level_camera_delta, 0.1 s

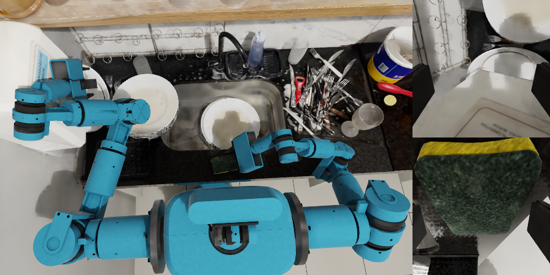R 95 1112 253, -53 84 -11, 20 0 -98, 71. L -376 762 424, -3 83 56, 5 56 -82, 72. Camera 1321, 0 95 30, 100 0 0

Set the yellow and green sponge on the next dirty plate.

R497509499500500500501 L500500500500500500500
